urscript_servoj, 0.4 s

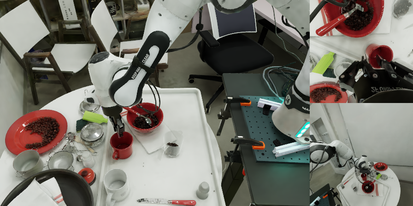R joints -15 57 13 -94 -8 144 -33, 635 -21 93, -8 11 -99, -53 83 14, 36. Camera 461 573 875, 3 -70 -71, -100 -5 0
servoj([-0.2660, 0.9922, 0.2194, -1.6363, -0.1438, 2.5083, -0.5746])
rq_move(145)

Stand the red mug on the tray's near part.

servoj([-0.2593, 1.0341, 0.2140, -1.6010, -0.1450, 2.5145, -0.5769])
